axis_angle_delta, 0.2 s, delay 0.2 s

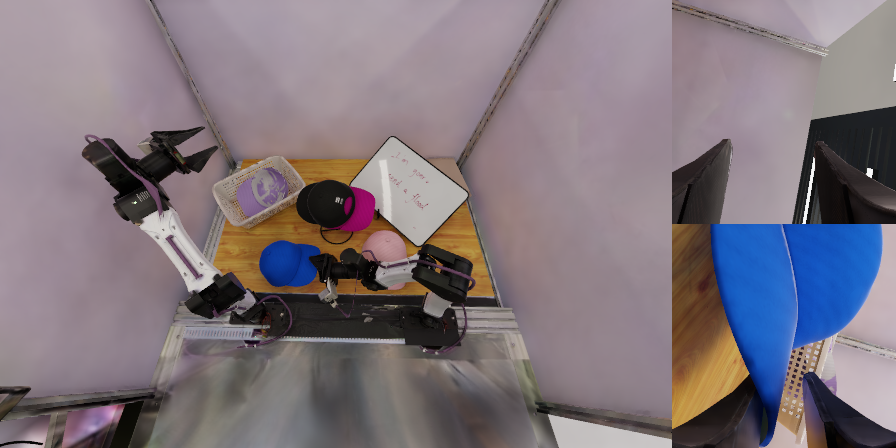R 171 108 103, 9 93 -36, 2 36 93, 21. L 293 333 553, 83 -56 -1, 18 26 95, 45. Camera -175 4 953, 51 3 -86, 2 -100 -2

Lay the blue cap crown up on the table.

right position: -0.1 -2.0 -5.8; rotation: -0.99 0.15 -0.01 3.7; gripper: 3.3
left rotation: -0.68 0.73 -0.08 0.1; gripper: 4.5
